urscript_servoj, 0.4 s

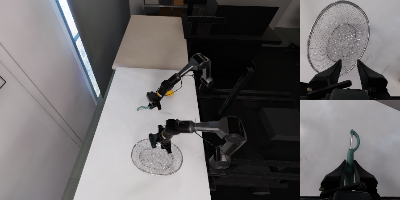R joints 33 115 -74 -7 24 9, 425 -63 62, 47 19 -86, 43 -90 4, 21. L joints -9 94 -69 -4 61 -31, 334 249 138, 14 -3 -99, 38 -92 9, 45. Camera 371 617 1001, 5 -62 -78, -100 -9 0
servoj([0.5783, 2.0068, -1.2953, -0.1204, 0.4151, 0.1651]) # right
rq_move(202) # right
servoj([-0.1572, 1.6405, -1.2001, -0.0643, 1.0581, -0.5407]) # left
rq_move(140) # left

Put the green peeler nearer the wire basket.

servoj([0.7828, 2.0710, -1.3211, -0.4562, 0.4254, 0.7009]) # right
rq_move(255) # right
rq_move(138) # left
